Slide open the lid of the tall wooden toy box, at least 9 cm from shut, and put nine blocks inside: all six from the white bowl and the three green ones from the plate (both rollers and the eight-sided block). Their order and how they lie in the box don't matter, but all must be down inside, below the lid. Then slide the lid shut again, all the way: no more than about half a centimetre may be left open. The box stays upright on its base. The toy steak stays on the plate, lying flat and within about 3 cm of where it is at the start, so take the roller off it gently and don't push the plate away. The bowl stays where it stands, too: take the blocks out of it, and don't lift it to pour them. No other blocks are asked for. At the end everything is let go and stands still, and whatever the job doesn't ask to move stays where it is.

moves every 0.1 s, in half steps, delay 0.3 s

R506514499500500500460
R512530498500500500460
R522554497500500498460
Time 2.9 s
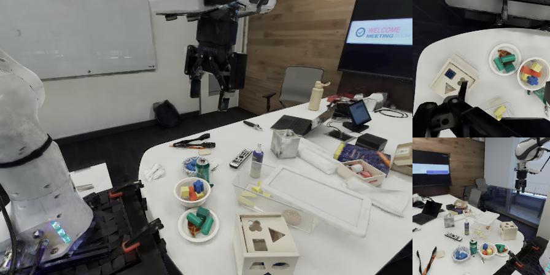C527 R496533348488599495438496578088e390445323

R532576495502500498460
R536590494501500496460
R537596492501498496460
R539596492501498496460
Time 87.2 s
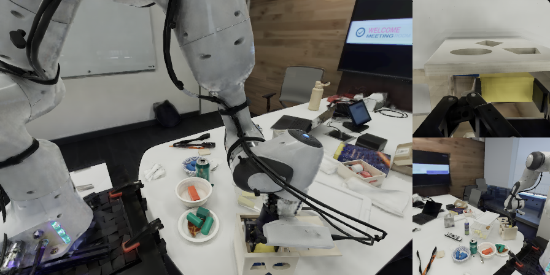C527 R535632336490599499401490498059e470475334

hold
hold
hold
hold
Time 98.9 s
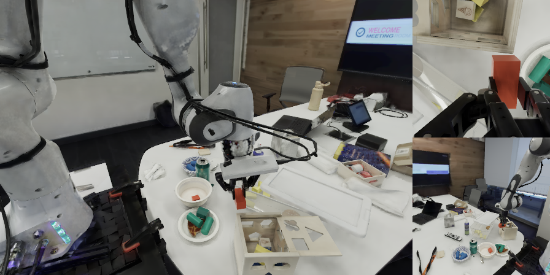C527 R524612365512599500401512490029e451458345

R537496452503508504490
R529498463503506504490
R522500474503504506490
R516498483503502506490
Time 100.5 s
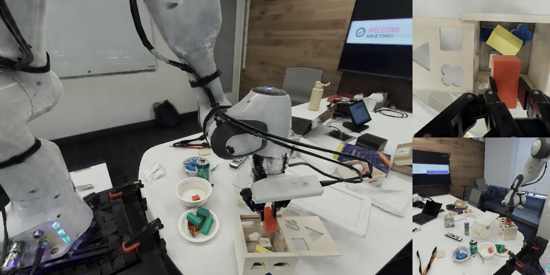C527 R538611346513599499401513495029e456461338

R495494505
R494494503
R496494501
R496494499
R498494498
R498494498
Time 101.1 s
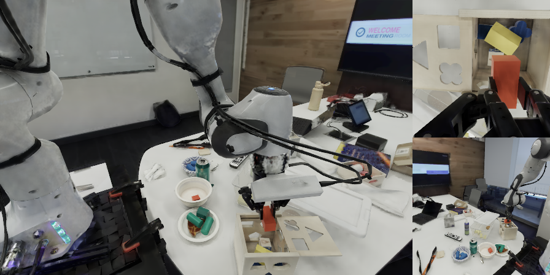C527 R538611347512599500401512496029e456461338

R498494498
R498496498
R496498501
R496500501
R496500501
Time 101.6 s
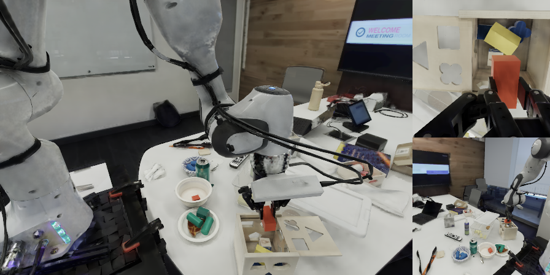C527 R538610347512599500401512497029e456461337

R496500499
R496500499
R496500499
hold
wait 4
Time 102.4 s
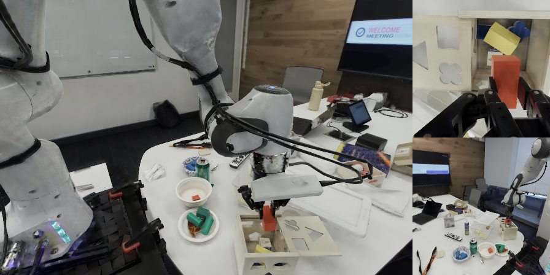C527 R538610347512599500401512496029e456461337

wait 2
R509516491499500494490
R517530481496500488490
R530550469493502479490
R537572464488502474490
R532586473491500479490
R528592483494500487490
R521582495497500492490
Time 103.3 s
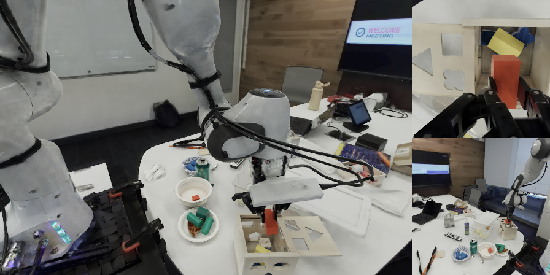C527 R540613342519598497402519497029e458463338

R522568497497500494490
R524546500497500494490
R525530504497500494490
R525520504
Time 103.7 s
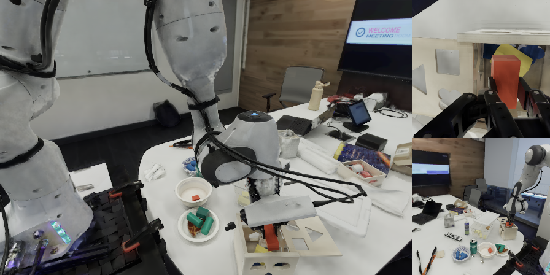C527 R540623340523597496403522497029e464469341

R523516504
R521516505
R519516503
R517526503
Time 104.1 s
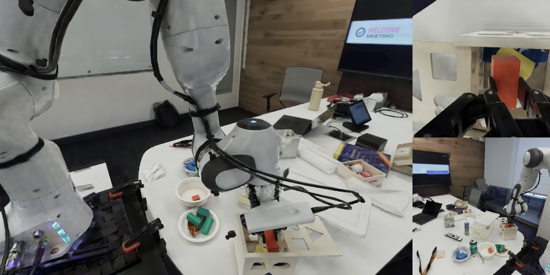C527 R540625340523597495403523497029e466471342

R512534502
R508534501
R504530501
R504518499500500500514
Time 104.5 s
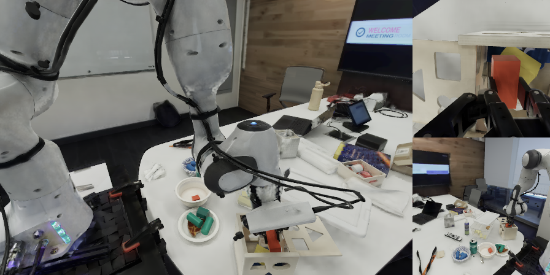C527 R542627340525597495403524497029e467473342

R504508499500500500508
R504502499500500500508
hold
hold
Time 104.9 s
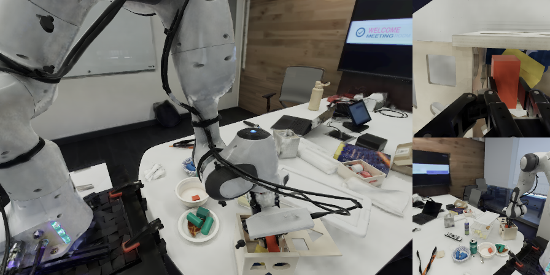C527 R542631340525597495403524497032e470476343

hold
hold
hold
hold
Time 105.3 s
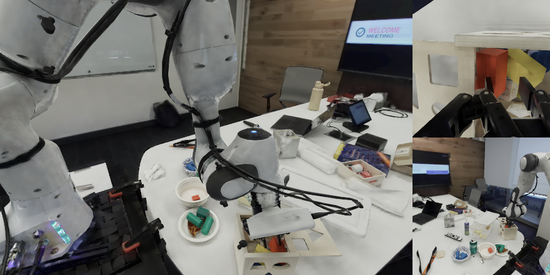C527 R543631340525597495403525497036e470476343

hold
R494486499
R490472500
R488448500
R486424500
R472406513
R457398523
R438410542501498506514
R420426557499496508514
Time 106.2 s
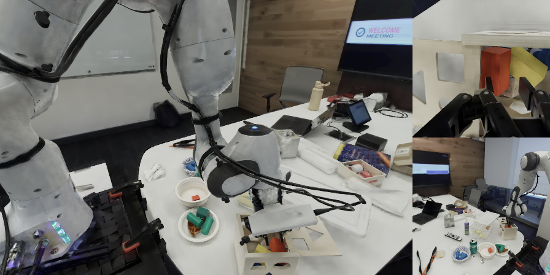C527 R544626341526596495404526497036e467473343

R411448567500492510510
R408464569500490512500
R407476567500490512500
R411484565500490512500
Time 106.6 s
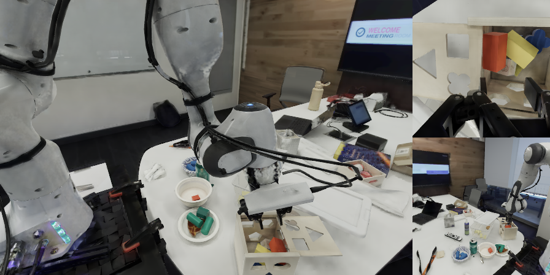C527 R539616348525597495403525495050e460465345

R413488566500488514500
R413492566500488514500
R416494568500488514500
R417496566500488512500
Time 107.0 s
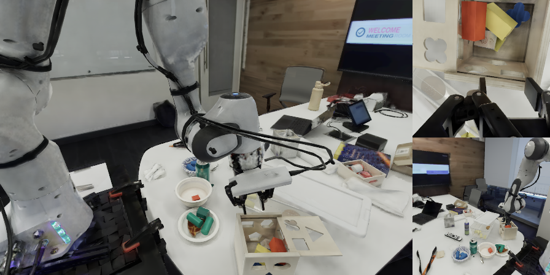C527 R529615359521598497403520489050e455461349

R417500566500488512500
R417502566500488512500
R419506563498488512500
R421508563498488512500
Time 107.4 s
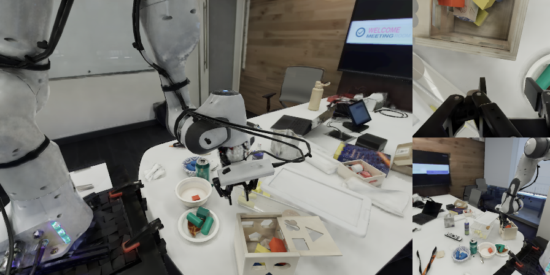C527 R520617369516599499403515483050e453460352

R423512563498488512500
R423518561500488512500
R424524560500488512500
R424528558500488512500
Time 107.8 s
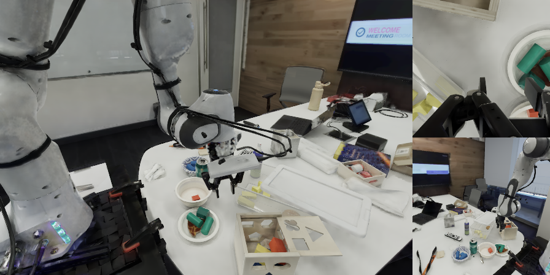C527 R510620380511599499403510477050e452460356

R426532558498488512500
R428532560498488512500
R448524543500492510500
R454522540499494508500
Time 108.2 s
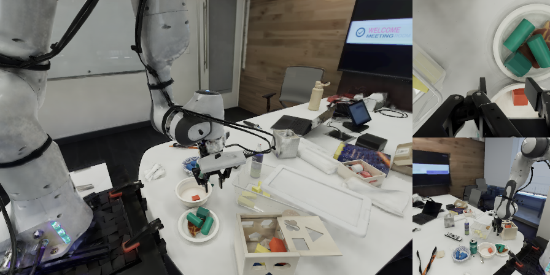C527 R500623389506600501405506471050e452462359

R463520534499496506500
R465518536499498504500
R467518538
R471516535
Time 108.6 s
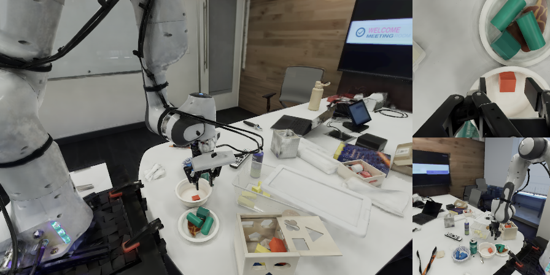C527 R493627395502600501406502467050e452464363

R476512530
R483510523
R489508518
R490508516
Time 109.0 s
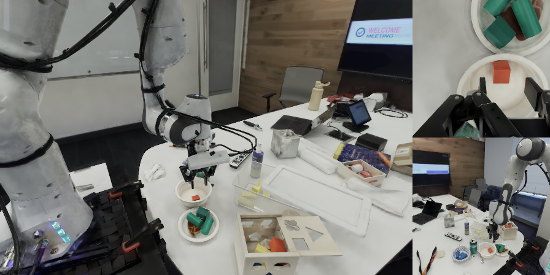C527 R488630400501600500406501466050e452465366

R490508516
R488508516
R490506514
R493504509
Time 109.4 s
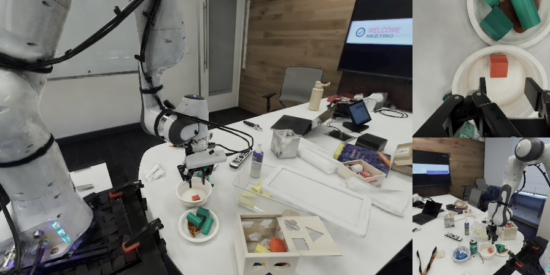C527 R487630402501600500406501466050e452466368

R499502506
R501502504
hold
hold
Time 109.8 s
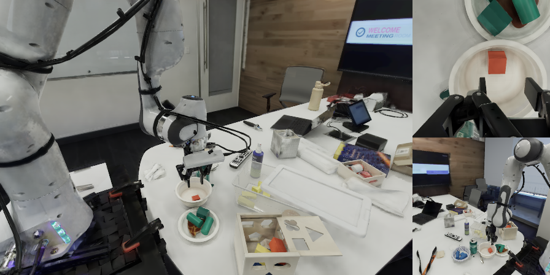C527 R485631403501600500406500465050e452467370

hold
hold
hold
hold
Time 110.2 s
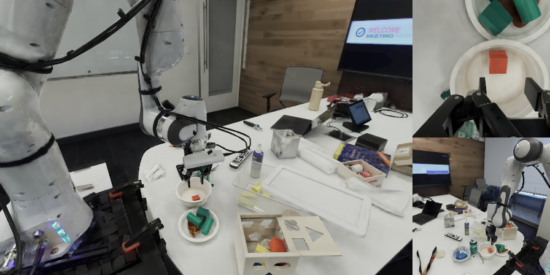C527 R485631404501600500406501467050e451467370

hold
hold
hold
hold
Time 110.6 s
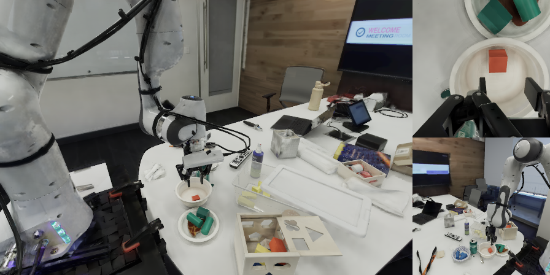C527 R485632404501600500406501467050e451467371

hold
R500518502499494504500
R503538506497492509500
R503558506497492509500
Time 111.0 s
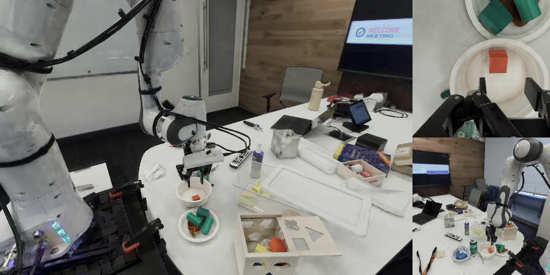C527 R485632404501600500406501466050e452467371

R501574504497496507500
R496572503499498506500
R496564503
R501542504
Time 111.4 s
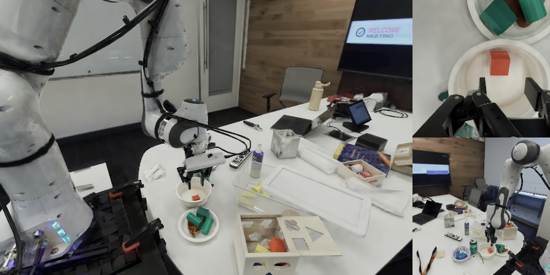C527 R486636404500600499407499463050e454470372

R503522504
R505508503
R504500501
hold
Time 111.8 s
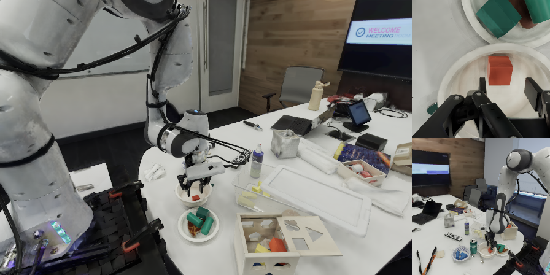C527 R485645404497600499407497463050e458477375

hold
R502508500
R500516500
R500522500
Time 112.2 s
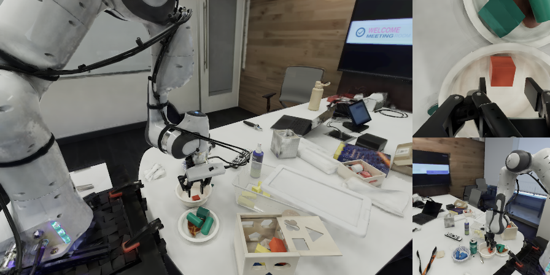C527 R485645404497600499407497463050e459478376

R498526500
R500526500
R500522500
R500516500500498498460
R500510502500498498460
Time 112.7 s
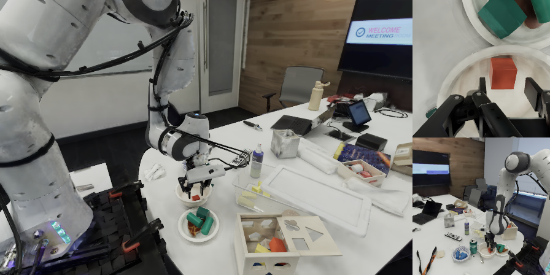C527 R485648404497600499407497463050e460480376

R500504502500498498460
R500502502498498500464
R500502502498498500472
R498502502498498500472
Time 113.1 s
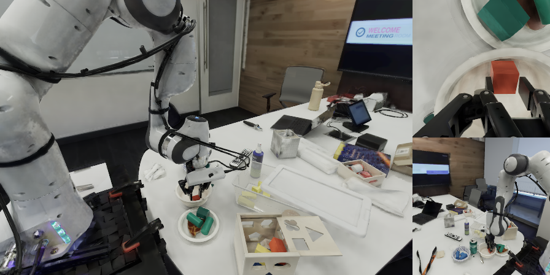C527 R485649404497600500407497463028e461482377

R498502500498498500472
hold
hold
hold
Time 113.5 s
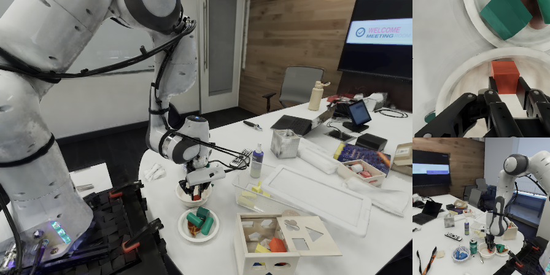C527 R485649404498600500407498462028e461482377

hold
R495492495
R491482493
R491464491
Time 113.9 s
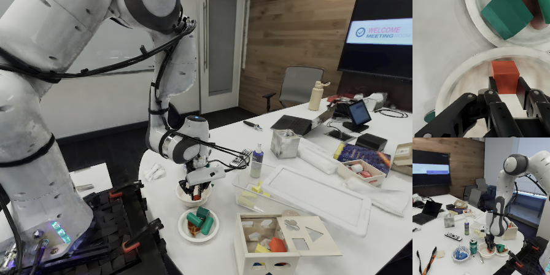C527 R485649404498600499408498462028e461482377

R491444491
R493418491
R491396491
R494382485
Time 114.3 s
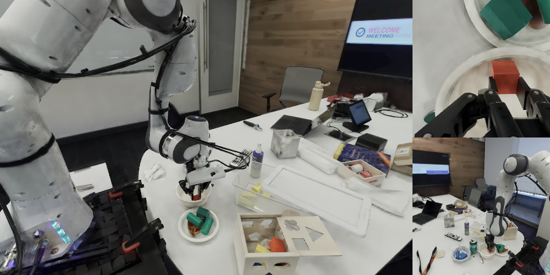C527 R485649404498600499407497462028e460480376

R497376478502498502490
R508382460504494501490
R518392447507488503490
R528406431507484503490
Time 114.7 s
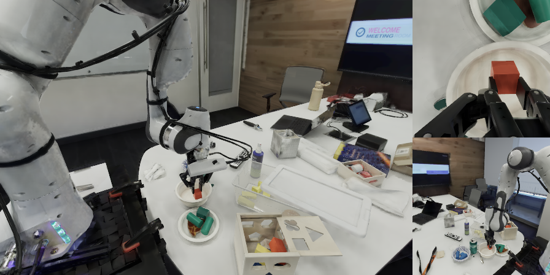C527 R487638405498600498407497463028e456472371

R533420426507482505490
R537432423509480503490
R537440425509478503490
R537446427509478503490
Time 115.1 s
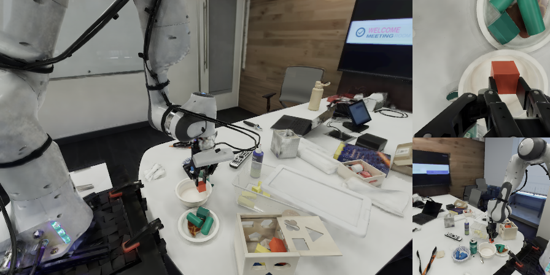C527 R493626398497600500409497458028e454464360

R539448429509480505490
R542450431509480505490
R546452434509480505490
R549456436509480503490
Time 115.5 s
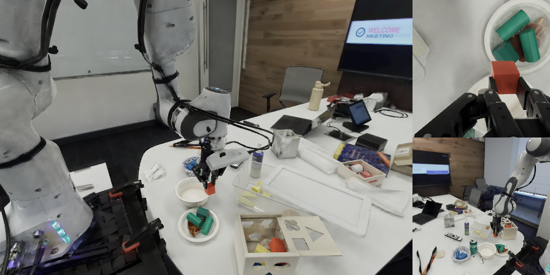C527 R500621388495600503413497451028e454461349

R551458437511480502490
R551462439511480504490
R553464439511480504490
R553468439511480504490
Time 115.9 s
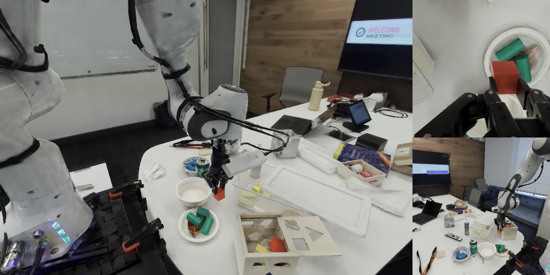C527 R508616376493600505419497442028e453459339

R555472441513482504490
R554480443513482504490
R556486445513482504490
R540492469513486504490
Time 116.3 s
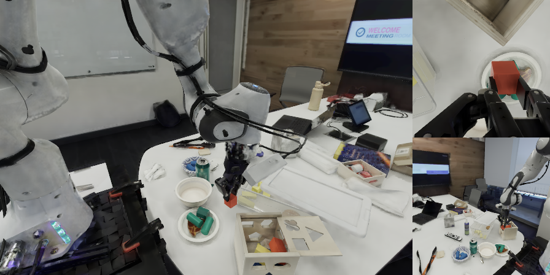C527 R516612366491599506423497436028e453459334

R539496476513488504490
R535496480512490502490
R533496481511492502490
R531496481511494502490
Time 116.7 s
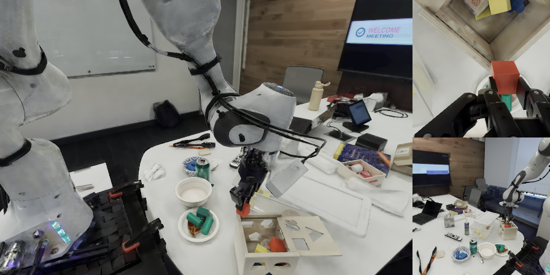C527 R524611355489599508429497430028e455460328

R528496483509496503490
R524496486508498501490
R519496489508498501490
R515496494508498501490
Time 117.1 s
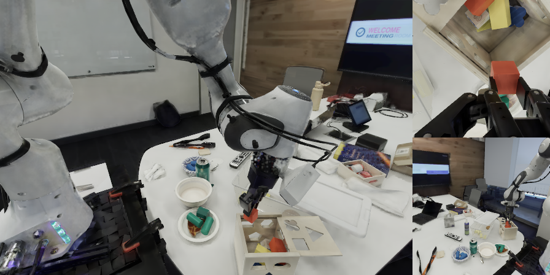C527 R529611351488599509430498428028e456462326

R513496494508496501490
R513494494508496501490
R513494492506498501490
R511494494506498501490
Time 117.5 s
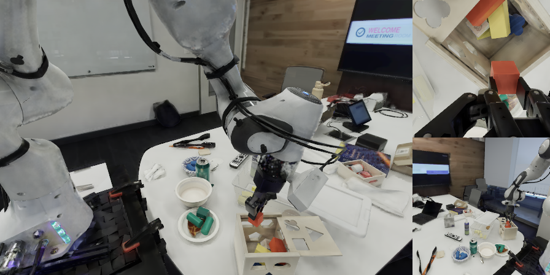C527 R531611348488599509430498428028e457463325

R508496499506498501490
R505496503506498501490
R503496506508496499490
R503496506506496499490
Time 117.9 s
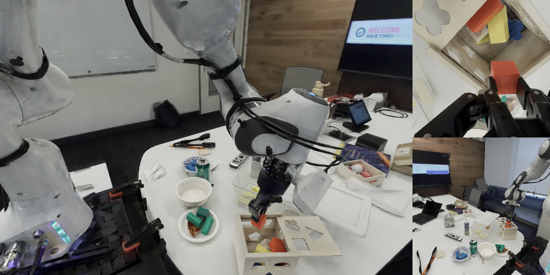C527 R532611346487599509430498428028e458464324

R501494506506498499490
R501494506506498499490
R501496506
R501496504
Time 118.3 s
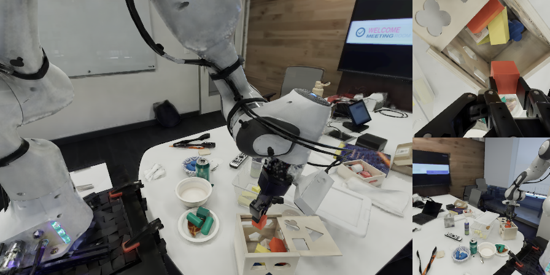C527 R533611346487599510431498428028e458464324

R501496504
R501496504
hold
hold
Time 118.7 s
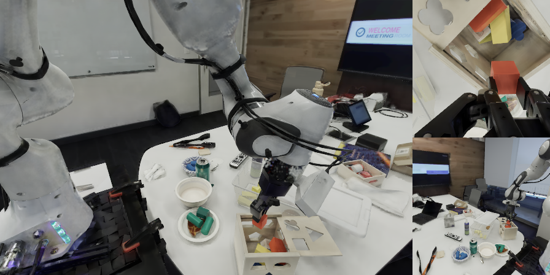C527 R533610347487599512431500427028e458464323

hold
hold
hold
R496502503510502511490
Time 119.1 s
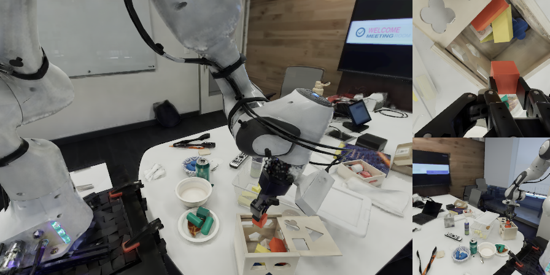C527 R533610347487598512432500427028e458464323

R493506509520500523490
R494512511527500530490
R500520514532500533490
R502536512524500525490
R504546512517500516490
R502542512509498509490
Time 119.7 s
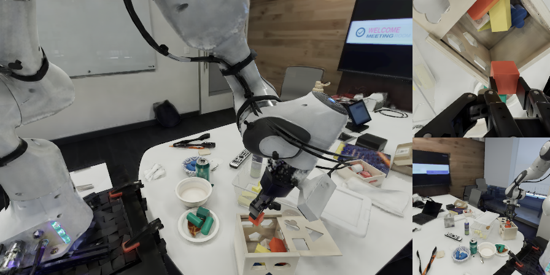C527 R530609348476595522431499428028e460467320

R500528512505498505490
R501514508
R503506504
R502504502
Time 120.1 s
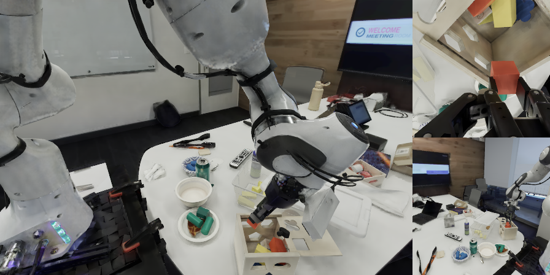C527 R530614349470591528431500428028e464472316

R500506500
R500520500
R500532500
R500552500
